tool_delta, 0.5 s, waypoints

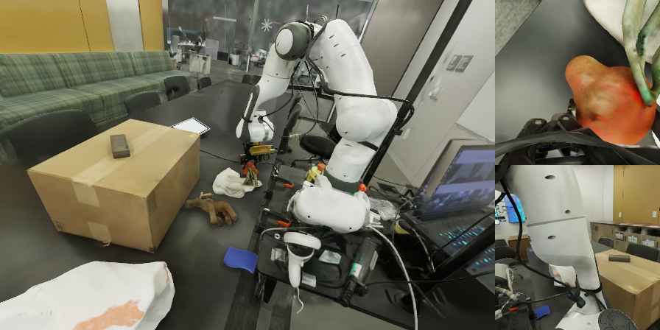R 109 630 959, 3 100 -2, -89 1 -46, 71. Camera 678, 8 53 84, 99 -16 0

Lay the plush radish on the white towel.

R497497505499497502460
